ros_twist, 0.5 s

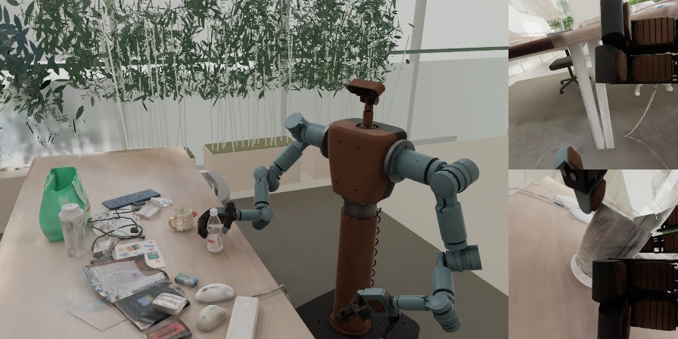R 584 -220 87, 36 79 -50, -86 49 15, 50, tips -70 -70 110, -85 -134 118, -60 -143 115, -14 -82 62, 5 -92 53. L 364 363 -104, 82 33 -47, 33 -94 -9, 147, tips -81 47 121, -118 210 87, -92 222 82, -12 82 61, 8 92 53. Base. Camera 1380 1143 927, -55 -76 -34, -81 59 0

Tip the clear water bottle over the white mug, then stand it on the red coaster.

right_twist: {linear: {x: 0.000, y: 0.002, z: 0.059}, angular: {x: -0.01, y: 0.00, z: 0.00}}
right_gripper: {position: 0.029}
right_thumb: {thumb_x: 0.000, thumb_y: 0.000, thumb_z: 0.000}
right_index: {index_x: 0.000, index_y: 0.000, index_z: 0.000}
right_middle: {middle_x: 0.000, middle_y: 0.000, middle_z: 0.000}
right_ring: {ring_x: 0.000, ring_y: 0.000, ring_z: 0.000}
right_little: {little_x: 0.000, little_y: 0.000, little_z: 0.000}
left_twist: {linear: {x: 0.000, y: 0.000, z: 0.000}, angular: {x: 0.00, y: 0.00, z: 0.00}}
left_gripper: {position: 0.147}
left_thumb: {thumb_x: 0.000, thumb_y: 0.000, thumb_z: 0.000}
left_index: {index_x: 0.000, index_y: 0.000, index_z: 0.000}
left_middle: {middle_x: 0.000, middle_y: 0.000, middle_z: 0.000}
left_ring: {ring_x: 0.000, ring_y: 0.000, ring_z: 0.000}
left_little: {little_x: 0.000, little_y: 0.000, little_z: 0.000}
cmd_vel: {linear: {x: 0.000, y: 0.000}, angular: {z: 0.000}}
